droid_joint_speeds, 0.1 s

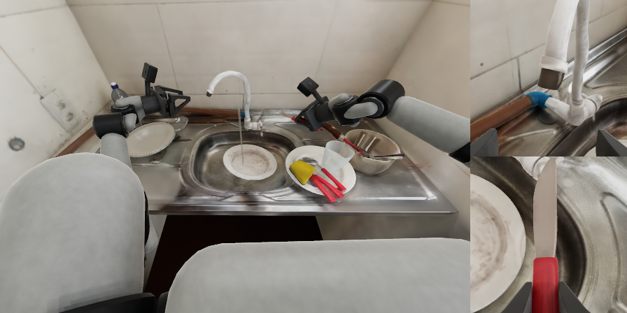R joints -28 61 -24 -126 50 47 -6, 574 -164 173, 65 39 -66, 64 -75 18, 13. L joints -7 17 24 -111 12 32 -71, 628 224 234, 62 -78 -11, -78 -62 1, 50. Torso joints 707. Base. Camera 64 62 523, 70 -1 -72, -2 -100 -1

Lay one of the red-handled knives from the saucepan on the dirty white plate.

[-0.16, -0.61, -0.37, 0.23, -0.22, 0.38, 0.19, 1.00, 0.00, 0.00, 0.00, 0.00, 0.00, 0.00, 0.00, 0.45, 0.000, 0.000, 0.000, 0.00]
